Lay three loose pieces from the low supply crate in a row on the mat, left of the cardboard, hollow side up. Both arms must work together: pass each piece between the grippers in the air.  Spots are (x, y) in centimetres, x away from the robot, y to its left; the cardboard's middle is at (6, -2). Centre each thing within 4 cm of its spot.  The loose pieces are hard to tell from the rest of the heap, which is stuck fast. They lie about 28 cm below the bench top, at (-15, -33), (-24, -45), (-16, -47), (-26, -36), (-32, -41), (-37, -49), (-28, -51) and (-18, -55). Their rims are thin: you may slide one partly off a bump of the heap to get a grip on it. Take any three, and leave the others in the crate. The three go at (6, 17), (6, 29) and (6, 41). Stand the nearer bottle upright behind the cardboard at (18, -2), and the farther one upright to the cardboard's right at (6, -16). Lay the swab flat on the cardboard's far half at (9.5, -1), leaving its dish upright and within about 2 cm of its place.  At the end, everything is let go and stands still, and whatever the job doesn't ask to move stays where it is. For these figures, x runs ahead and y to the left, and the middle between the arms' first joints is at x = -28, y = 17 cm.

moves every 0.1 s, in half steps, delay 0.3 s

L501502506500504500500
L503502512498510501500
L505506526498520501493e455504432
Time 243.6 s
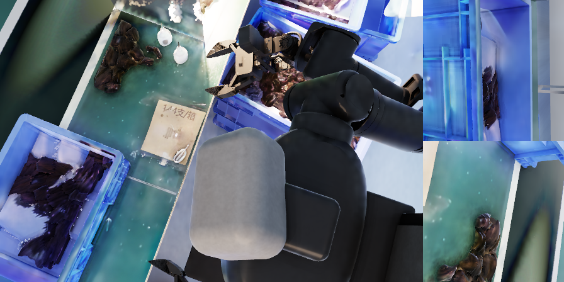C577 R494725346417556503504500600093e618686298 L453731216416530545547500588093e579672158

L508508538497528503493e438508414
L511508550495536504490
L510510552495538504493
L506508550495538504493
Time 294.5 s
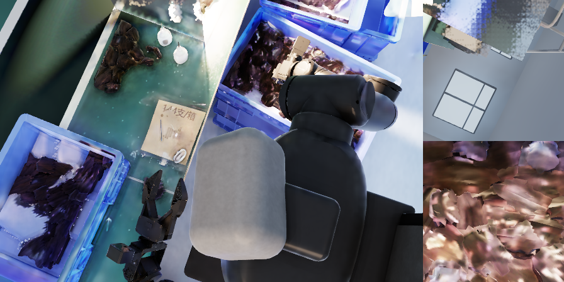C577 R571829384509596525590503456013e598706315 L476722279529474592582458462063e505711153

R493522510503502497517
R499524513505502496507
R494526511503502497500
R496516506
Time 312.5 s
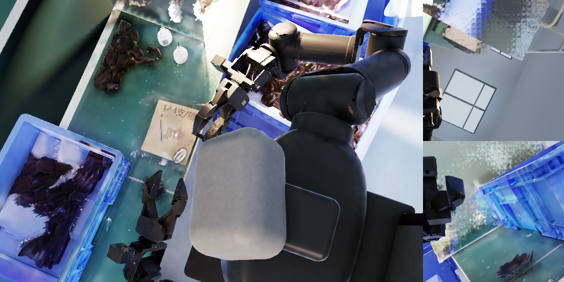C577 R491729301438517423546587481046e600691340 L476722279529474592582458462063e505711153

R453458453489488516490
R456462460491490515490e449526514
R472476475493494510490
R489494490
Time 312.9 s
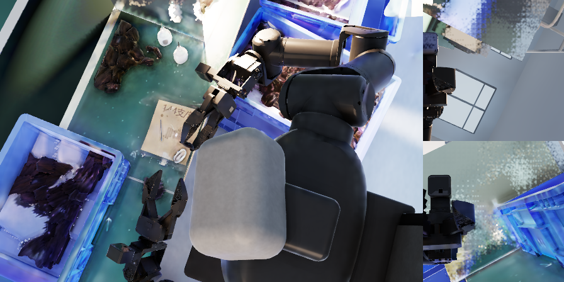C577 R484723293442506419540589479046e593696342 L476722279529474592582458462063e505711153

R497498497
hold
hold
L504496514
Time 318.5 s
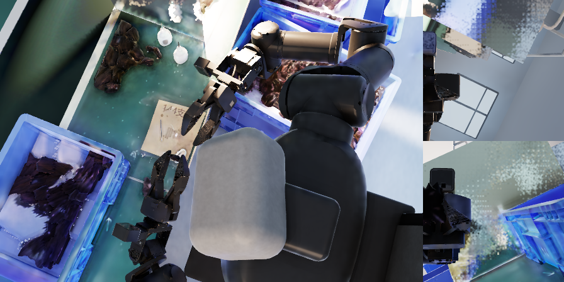C577 R487722298442508419539590480064e594693345 L479719290527478594584458465038e505713157

R545532533514508487492 L473534448469484509500
R542534536514508487489 L474536450468482507500
R542532536514508487493 L474532450468482507500
R542532536512508488492 L476532449468484507500
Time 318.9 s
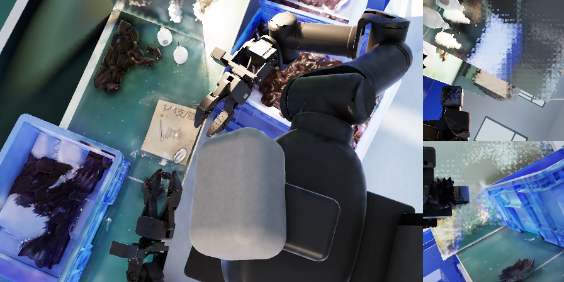C577 R495728306439521424546588487061e602686343 L472726280517498599589456484038e505705144

R542534536512508488494 L474532450467484510500
R542536541512508488492e526470489 L475534452467484510500e502458469
R544534540512508488494e525468491 L477532451468484507500e502464475
R544534540513508485492 L472532451468482507500
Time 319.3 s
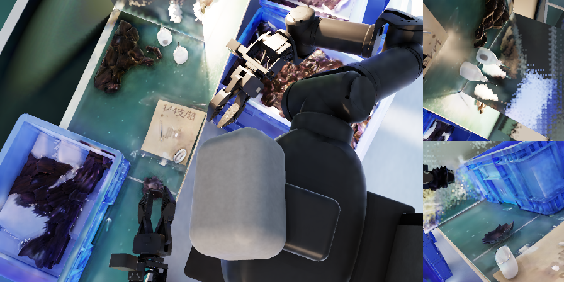C577 R503734313437533430553585492051e608681340 L466734270502523597591460507038e504694134

R542534541513510485494 L472532451469484509500
R541534539512508488492 L475532452469484509500
R541534539512508488494 L473532453468484507500
R542534541512508488492 L474530455470484507500
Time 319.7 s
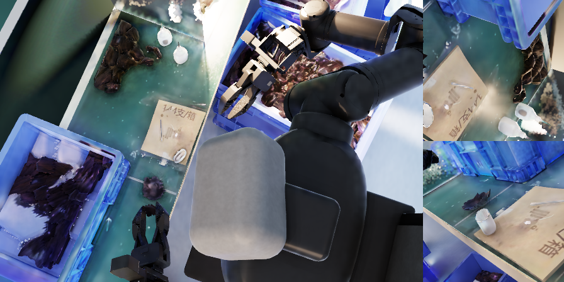C577 R511741322436545437560580497042e612677338 L459743259488545588591470528038e503686129

R542534541512510488494 L470528456469484509500
R542534541514510487492 L473532464471484508500
R542534541513508485494 L474532474475486507500
R541532539512508488492e509484492 L479540496482490504500
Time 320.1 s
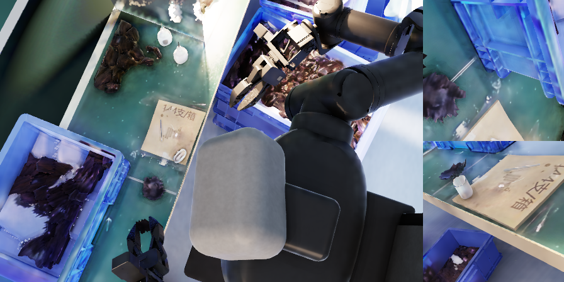C577 R519748330437555445566575501034e615674334 L453751248474564572587483546038e501684128

R542534541512508488495 L475546513486492504500
R544534540511508486494 L480552524492494501500
R539534540512508488500 L483548531496496502500
R538534538512508488500 L490540522
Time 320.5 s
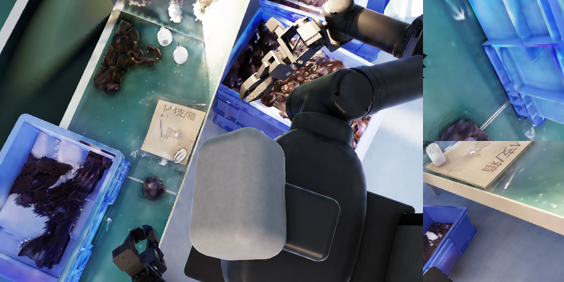C577 R527755338440566455572569504025e618672331 L447759243465575556583497556038e499691133

R537534539512510488500 L496532515498498501500
R534536538514510487500 L497520508
R531538537514508487500 L501510506
R524536535514508487500 L499502503
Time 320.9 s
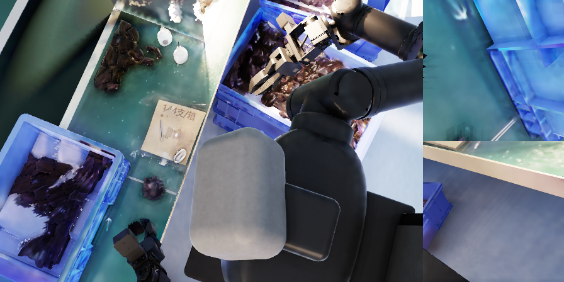C577 R535762346443574465578562505021e619672329 L444769247462576553581500558038e499699140

R518536536514508487500
R514536531512508488500 L502500504502502499520
R512538532512508488500 L502500504500502500520
R511540530512508488500 L500500500498500501515
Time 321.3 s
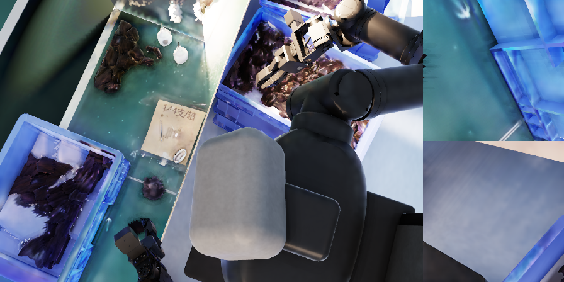C577 R541770355449583477584553506021e620673326 L444771247462577552581501559038e499701141

R509540531514508487500 L499498503500500500506
R508540529514508487500 L504488500504502498500
R508538529513508490500 L507478495506502499500
R508540529513508490500 L510460483511504500500
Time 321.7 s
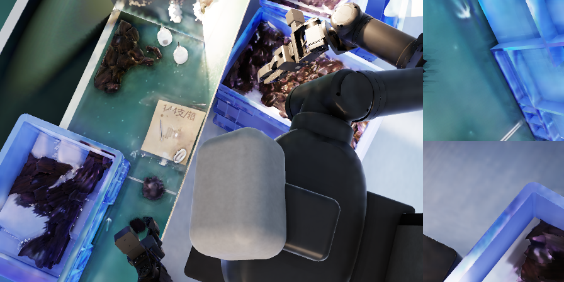C577 R544779363457589489590544506021e619676324 L444771247462577552581501558057e499700141

R509542531514508487500 L518444477514508496500
R508540529512508488500 L521438478518512496505
R508540529512508488500 L522434486523512497505e514422446
R511542530514510487500 L531446497524514496507e520440461
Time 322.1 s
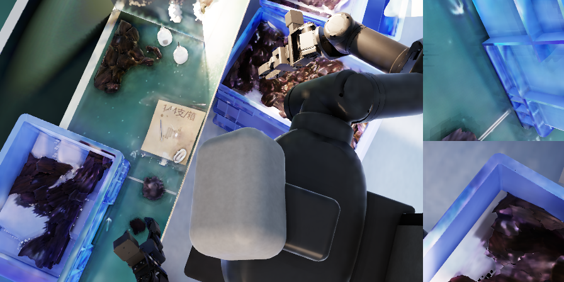C577 R547787370465594501594535504021e618681322 L446764246465573558583495556057e500695136

R508542529512510488500 L532452514527516497505
R508542529512508488500 L536460522528516494506
R509542531514508487500 L532464523528514494500
R510542528512508488500 L530466524528514494506
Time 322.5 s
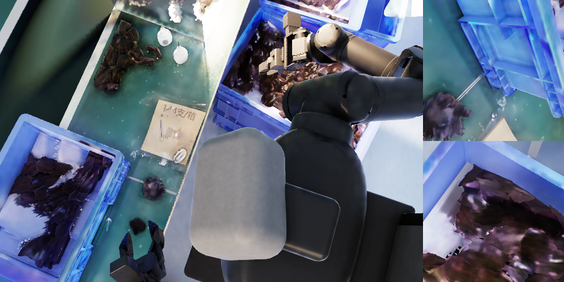C577 R549795378475596513597525501021e615686320 L451751247474561575588483545064e502682126

R508542529512508488500 L532462528530514493505
R509542531512508488500 L533464529530514493505
R508544527513508490500 L534466533532516493500
R508546527513508490500 L531466537532516493500
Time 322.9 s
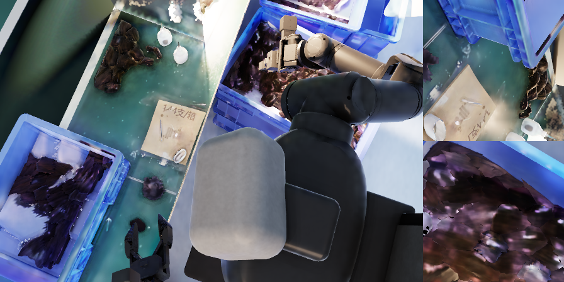C577 R552804385485596525599516498021e611693320 L459741253486543589591471529070e505680125

R509548525510508489500 L529468542531514495500
R506548524509508490500 L528470549533514495500
R505546522508506492500 L527470552532514493500
R505544517506504493500 L523472549530514493500
